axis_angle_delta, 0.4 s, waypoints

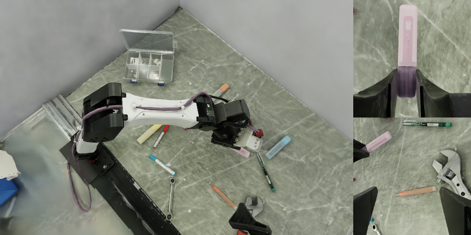R 239 -220 142, 86 17 -48, -12 -86 -50, 89. L 382 -32 67, 20 -63 -75, -94 -33 3, 23. Camera 162 4 748, 21 22 -95, 72 -69 0

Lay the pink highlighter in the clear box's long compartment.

right position: 0.0 0.0 0.0
left position: 3.3 14.7 2.5; rotation: 0.11 -0.11 0.99 45.6; gripper: 1.2
